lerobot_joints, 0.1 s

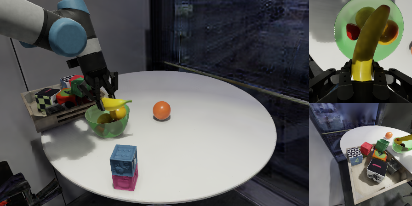R joints -181 -86 116 -123 -108 -91, 484 46 141, 5 -31 -95, 100 -1 5, 32. Camera 184 -479 461, 61 63 -48, 71 -70 -1
{"j1.pos": -181.4, "j2.pos": -86.2, "j3.pos": 115.8, "j4.pos": -123.2, "j5.pos": -107.9, "j6.pos": -90.9, "grip.pos": 38}

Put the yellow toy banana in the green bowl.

{"j1.pos": -181.4, "j2.pos": -84.7, "j3.pos": 117.2, "j4.pos": -125.8, "j5.pos": -107.9, "j6.pos": -90.8, "grip.pos": 0}
